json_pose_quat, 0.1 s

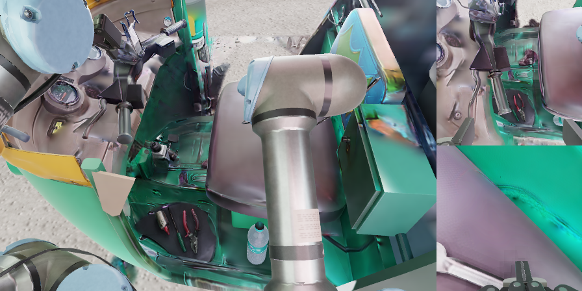R 741 -221 21, 8 -77 -63, -69 -50 52, 0. L 372 300 537, 50 1 -87, 0 -100 -1, 87. Camera -122 1 840, 67 10 -74, 9 -99 -5
{"right": {"position": [0.741, -0.221, 0.021], "rotation": [0.384, 0.843, -0.323, 0.195], "gripper": 0.000}, "left": {"position": [0.372, 0.300, 0.537], "rotation": [0.006, -0.966, 0.002, -0.259], "gripper": 0.087}}

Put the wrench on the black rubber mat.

{"right": {"position": [0.734, -0.214, 0.020], "rotation": [0.384, 0.843, -0.322, 0.195]}}
